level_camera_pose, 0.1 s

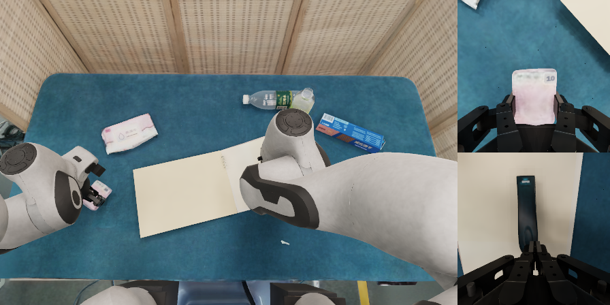R 132 801 236, 0 100 -2, 30 -2 -95, 1. L -386 825 177, 0 100 0, 83 0 -56, 45. Camera 883, 2 93 36, 100 -2 0
R533700309500600498530498405001 L403706294500600500583500444045

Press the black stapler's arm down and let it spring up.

R533704311500600499530499405000 L403706294500600500583500444005
